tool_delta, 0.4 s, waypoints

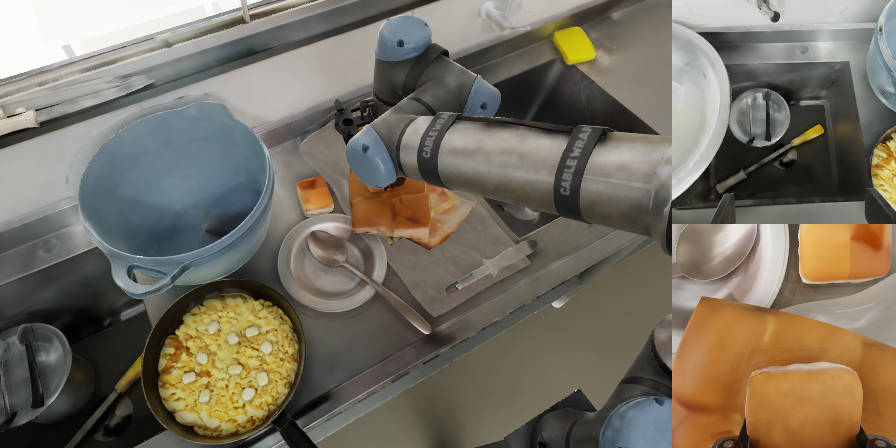R 95 686 531, 0 100 0, -27 0 96, 59. L -462 366 10, -21 88 42, 89 -1 46, 88. Camera 798, 0 86 52, 100 0 0

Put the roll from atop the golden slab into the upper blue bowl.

R501500463500500500499
